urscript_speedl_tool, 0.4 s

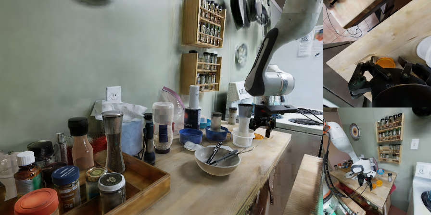R 481 312 832, 1 100 1, -97 1 -25, 84. Camera 317, 0 19 98, 100 -1 0

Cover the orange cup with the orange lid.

speedl(in_tool([-0.040, 0.000, -0.002, 0.00, 0.00, 0.00]), a=5)
rq_move(0)
